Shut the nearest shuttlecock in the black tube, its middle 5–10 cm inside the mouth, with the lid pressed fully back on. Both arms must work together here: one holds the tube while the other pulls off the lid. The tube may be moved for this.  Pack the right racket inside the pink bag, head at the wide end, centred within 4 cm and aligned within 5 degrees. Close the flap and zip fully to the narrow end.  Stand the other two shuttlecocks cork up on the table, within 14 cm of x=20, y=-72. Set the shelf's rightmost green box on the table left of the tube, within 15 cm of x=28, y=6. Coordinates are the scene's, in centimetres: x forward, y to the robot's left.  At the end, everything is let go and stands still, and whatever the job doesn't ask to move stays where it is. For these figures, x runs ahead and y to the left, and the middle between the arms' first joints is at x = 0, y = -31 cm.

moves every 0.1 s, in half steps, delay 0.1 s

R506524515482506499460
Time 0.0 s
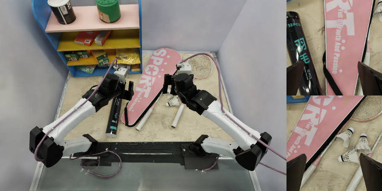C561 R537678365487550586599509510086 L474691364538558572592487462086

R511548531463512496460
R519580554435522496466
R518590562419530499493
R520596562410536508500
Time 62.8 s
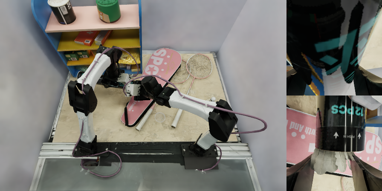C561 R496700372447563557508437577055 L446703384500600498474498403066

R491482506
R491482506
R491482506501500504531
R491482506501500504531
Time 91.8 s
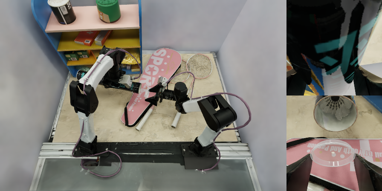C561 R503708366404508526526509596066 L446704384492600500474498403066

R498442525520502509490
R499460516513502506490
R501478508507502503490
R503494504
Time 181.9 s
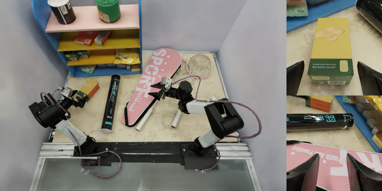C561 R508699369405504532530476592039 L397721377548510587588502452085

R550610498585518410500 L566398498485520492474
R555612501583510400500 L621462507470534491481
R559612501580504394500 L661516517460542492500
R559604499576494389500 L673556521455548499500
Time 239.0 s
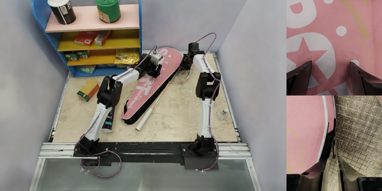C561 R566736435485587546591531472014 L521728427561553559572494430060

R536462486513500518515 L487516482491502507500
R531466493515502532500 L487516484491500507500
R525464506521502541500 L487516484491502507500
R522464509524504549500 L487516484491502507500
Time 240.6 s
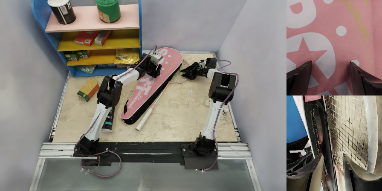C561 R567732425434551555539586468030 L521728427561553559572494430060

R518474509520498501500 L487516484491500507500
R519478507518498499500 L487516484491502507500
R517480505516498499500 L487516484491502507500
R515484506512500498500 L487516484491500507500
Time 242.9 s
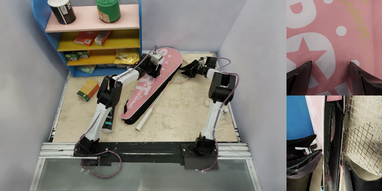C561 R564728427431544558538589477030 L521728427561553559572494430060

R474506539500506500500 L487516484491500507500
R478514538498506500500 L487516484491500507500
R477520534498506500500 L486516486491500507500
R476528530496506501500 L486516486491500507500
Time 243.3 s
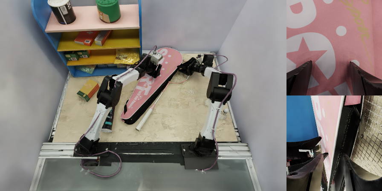C561 R560725430431543558539590479030 L521728427561553559572494430060

R476530528494506499500 L486516486491500507500
R478530528496506499500 L485516484491500507500
R480526529496506499500 L485516484491500507500
R480528527496506501500 L485516484491500507500
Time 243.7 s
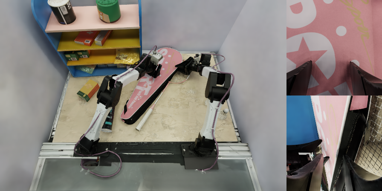C561 R557726432431544558539590478030 L521728427561553559572494430060

R484526525496506501500 L487516484491500507500
R484526525496506501500 L487516484491500507500
R484526525496506501500 L485516484491500507500
R486524527498506500500 L485516484491500507500
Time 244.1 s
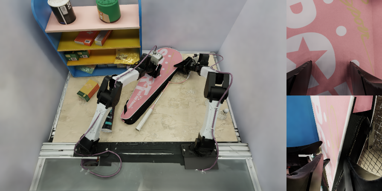C561 R555727433432544558539589478030 L521728427561553559572494430060

R488524524 L486516486491500507500
R491524522 L485516484491500507500
R495522519 L485516484491500507500
R497522519 L487516484491500507500
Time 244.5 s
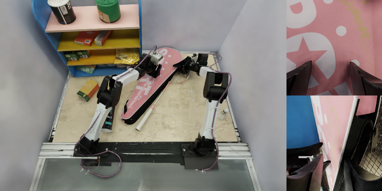C561 R554727434432544558538590478030 L521728427561553559572494430060

R497522519 L487516484491500507500
R496520515 L485516484491500507500
R495514509 L486516486491500507500
R497502505 L486516486491500507500
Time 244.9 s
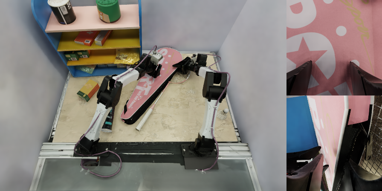C561 R553730435433545559538589475030 L521728427561553559572494430060

R501496504 L485516484491500507500
R503494504 L485516484491500507500
R502496502 L485516484491500507500
L485516484491500507500
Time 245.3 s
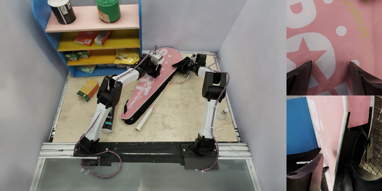C561 R553730436433545560538589476030 L521728427561553559572494430060

L487516484491500507500
L487516484491500507500
L485516484491500507500
R511498492 L486516486491500507500
R522496486 L486516486491500507500
R531494481 L485516484491500507500
R536492474 L485516484491500507500
R541490467 L487516484491500507500
R540488461 L485516484491500507500
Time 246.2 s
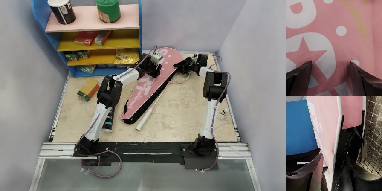C561 R556730436434545561538589475030 L521728427561553559572494430060

R534482458500494500500 L485516484491500507500
R528478461500492500500 L485516484491500507500
R524478462500494500500 L485516484491500507500
R517476465500494500500 L487516484491500507500
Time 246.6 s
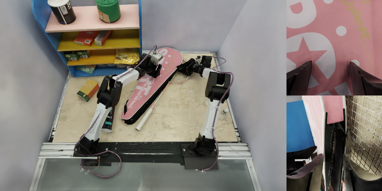C561 R562731434434545561538589475031 L521728427561553559572494430060

R517478465 L485516484491500507500
R517478467 L485516484491500507500
R519478465 L486516486491500507500
R517474467500494502500 L485516484491500507500
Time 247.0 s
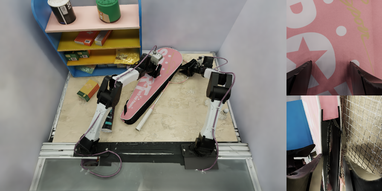C561 R564731432435545561538589474031 L521728427561553559572494430060

R513472468500492502500 L487516484491500507500
R505470471502492502500 L485516484491500507500
R500468474502492502500 L485516484491500507500
R496466476502494502500 L486516486491500507500
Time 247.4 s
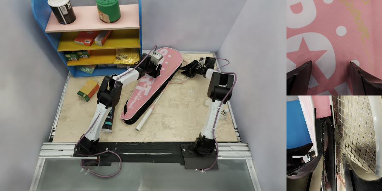C561 R567732431435546560538589474031 L521728427561553559572494430060

R496466476502494502500 L487516484491500507500
R496466476502494502500 L487516484491500507500
R497470480502494502500 L487516484491500507500
R500480488 L486516486491500507500
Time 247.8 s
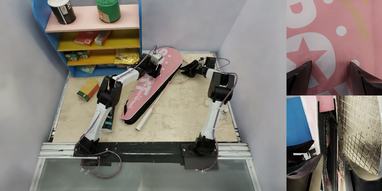C561 R566730429434546559538589475031 L521728427561553559572494430060

R501496494 L486516486491500507500
R501510494 L486516486491500507500
R499514496 L485516484491500507500
R500512498 L485516484491500507500
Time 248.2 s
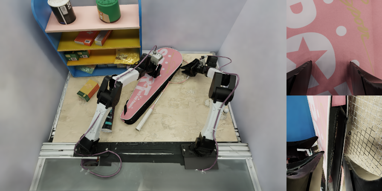C561 R566727428433544559538589477031 L521728427561553559572494430060

R500508502 L485516484491500507500
R500508502 L487516484491500507500
R500508502 L485516484491500507500
R500508502 L485516484491500507500
R500508502 L486516486491500507500
R500506502 L485516484491500507500
R493486497 L485516484491500507500
R486464490 L485516484491500507500
R468456487 L487516484491500507500
R453448485 L487516484491500507500
R433446488 L487516484491500507500
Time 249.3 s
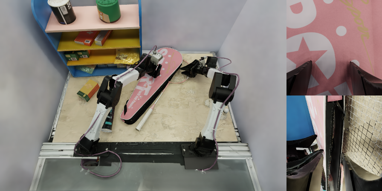C561 R565726426432545558538589475031 L521728427561553559572494430060

R420452494 L486516486491500507500
R423462500506504499500 L486516486491500507500
R436470506506508499500 L486516486491500507500
R457472513508510497500 L485516484491500507500
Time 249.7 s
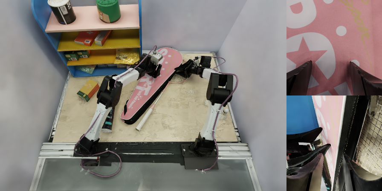C561 R552724422430546555538589474031 L521728427561553559572494430060

R476480516508510497500 L485516484491500507500
R488482516510508496500 L487516484491500507500
R494484513510508498500 L487516484491500507500
R498488511510508498500 L485516484491500507500
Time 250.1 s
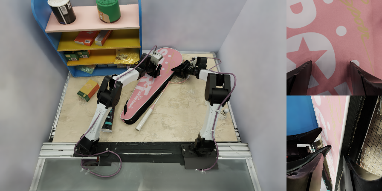C561 R550725423431546555538589474031 L521728427561553559572494430060

R498492511508506499500 L486516486491500507500
R498490512508506499500 L486516486491500507500
R500490512508506497500 L485516484491500507500
R500498510508506497500 L485516484491500507500
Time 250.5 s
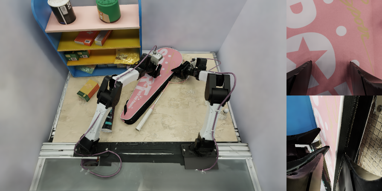C561 R550726422431546556538589474031 L521728427561553559572494430060

R501502508506506497500 L485516484491500507500
R501500508506506497500 L487516484491500507500
R500494512506504499500 L487516484491500507500
R500494512504504499500 L485516484491500507500
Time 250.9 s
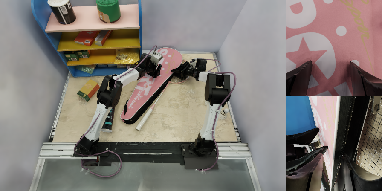C561 R550727422431545557538589475031 L521728427561553559572494430060

R500494512504506499500 L486516486491500507500
R500494512504506499500 L486516486491500507500
R500494510504504497500 L487516484491500507500
R499496506 L487516484491500507500
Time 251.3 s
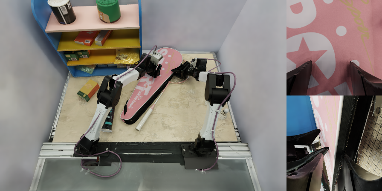C561 R550726423432544559538589476031 L521728427561553558572494430060

L485516484491500507500
L486516486491500507500
R496496501 L486516486491500507500
R498496500 L486516486491500507500
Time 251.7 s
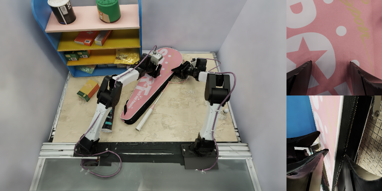C561 R550727423433545559538589476031 L521728427561553558572494430060

R498496500 L485516484491500507500
R500496500 L485516484491500507500
L487516484491500507500
L487516484491500507500
L485516484491500507500
L486516486491500507500
R517496489 L486516486491500507500
R533494479 L485516484491500507500
R539492463500504498511 L487516484491500507500
R541486449502504498511 L485516484491500507500
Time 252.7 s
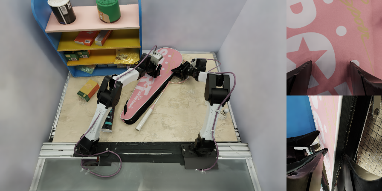C561 R550727422433546559538589475032 L521728427561553558572494430060

R520472432507510491508 L485516484491500507500
R497462428510516484500 L486516486491500507500
R487462433513518482500 L487516484491500507500
R475462443513518482500 L487516484491500507500
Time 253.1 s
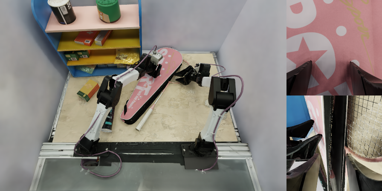C561 R553725410438549562540587471041 L521728427561553558572494430060

R471472446514520484500 L485516484491500507500
R473486442508522485500 L486516486491500507500
R468494436504518489500 L486516486491500507500
R465492443505514493500 L485516484491500507500
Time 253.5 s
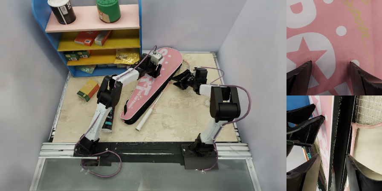C561 R547721399446551567545585472041 L521728427561553558572494430060

R462496441505512495500 L487516484491500507500
R476500461504510497500 L485516484491500507500
R473502460504510497500 L485516484491500507500
R471502460504510499500 L486516486491500507500
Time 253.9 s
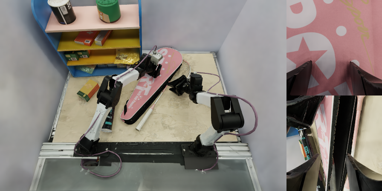C561 R539719388448551568547584472041 L521728427561553558572494430060

R460506441502508500500 L485516484491500507500
R469502456502506500500 L487516484491500507500
R471498460504508499500 L487516484491500507500
R471500460504510499500 L487516484491500507500
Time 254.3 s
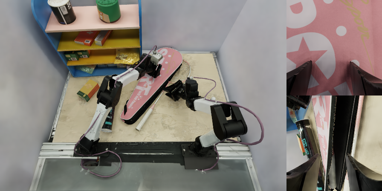C561 R533720379448551568547584473041 L521728427561553558572494430060

R460506441502510500500 L486516486491500507500
R471506458500508500500 L486516486491500507500
R474504462502510500500 L486516486491500507500
R474506462502512500500 L485516484491500507500
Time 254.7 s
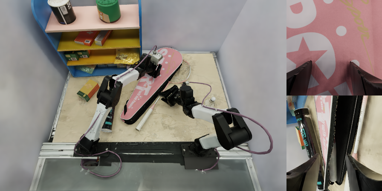C561 R525719370448551568548584474041 L521728427561553558572494430060

R465512443500512498500 L486516486491500507500
R473508458500510500500 L485516484491500507500
R475508468500512500500 L485516484491500507500
R475518472500516498500 L487516484491500507500
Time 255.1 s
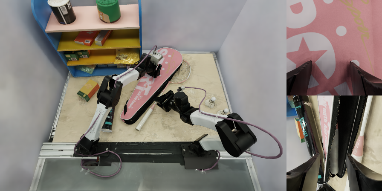C561 R518718360447550569547584475041 L521728427561553558572494430060

R475522472500514498500 L487516484491500507500
R469522472500512498500 L487516484491500507500
R480518489502514500500 L486516486491500507500
R481520495502514500500 L486516486491500507500
